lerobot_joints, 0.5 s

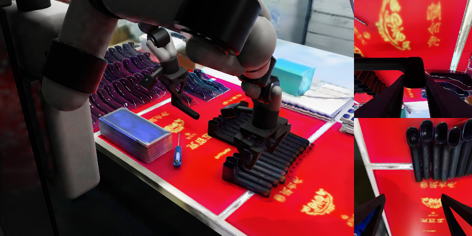R joints -58 93 -76 -126 -4 23 -57, 302 -335 121, -1 -2 -100, 100 -1 -1, 90. L joints -71 37 -82 -93 -53 -35 -48, 438 69 96, 23 -4 -97, 15 99 0, 32. Camera -324 -666 631, 62 59 -51, 69 -72 0
{"right_j1.pos": -58.1, "right_j2.pos": 92.9, "right_j3.pos": -75.8, "right_j4.pos": -125.7, "right_j5.pos": -3.8, "right_j6.pos": 23.1, "right_j7.pos": -56.8, "right_grip.pos": 100, "left_j1.pos": -71.3, "left_j2.pos": 36.7, "left_j3.pos": -82.2, "left_j4.pos": -93.3, "left_j5.pos": -52.9, "left_j6.pos": -34.6, "left_j7.pos": -47.6, "left_grip.pos": 35}

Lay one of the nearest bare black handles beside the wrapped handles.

{"right_j1.pos": -58.1, "right_j2.pos": 92.9, "right_j3.pos": -75.8, "right_j4.pos": -125.7, "right_j5.pos": -3.8, "right_j6.pos": 23.1, "right_j7.pos": -56.8, "right_grip.pos": 99, "left_j1.pos": -67.4, "left_j2.pos": 36.8, "left_j3.pos": -73.5, "left_j4.pos": -72.6, "left_j5.pos": -77.4, "left_j6.pos": -49.9, "left_j7.pos": -21.4, "left_grip.pos": 0}
